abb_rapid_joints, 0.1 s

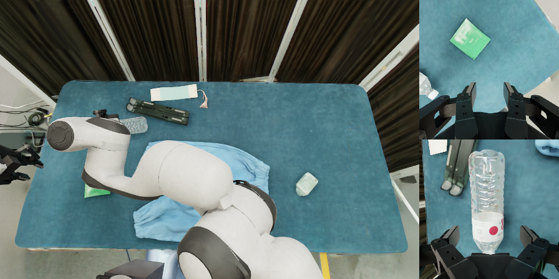R joints 28 64 39 -66 -68 131 114, 541 395 99, 43 14 -89, -86 -24 -45, 85. L joints 29 -11 11 -144 1 133 119, 341 532 213, 1 -3 -100, -82 57 -3, 40. Camera 250 -14 868, 36 5 -93, 13 -99 0
T_ROB_R: MoveAbsJ [28.5,63.8,39.5,-66.0,-67.5,130.9,114.3], vmax, fine, tool0;
T_ROB_R: g_MoveTo 84.7;
T_ROB_L: MoveAbsJ [28.9,-11.3,11.0,-144.3,0.7,132.8,119.0], vmax, fine, tool0;
T_ROB_L: g_MoveTo 39.7;

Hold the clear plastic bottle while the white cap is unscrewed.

T_ROB_R: MoveAbsJ [28.4,63.6,39.4,-65.9,-67.3,130.4,113.1], vmax, fine, tool0;
T_ROB_L: MoveAbsJ [28.9,-15.9,10.9,-144.9,3.1,128.2,123.7], vmax, fine, tool0;
T_ROB_L: g_MoveTo 39.6;
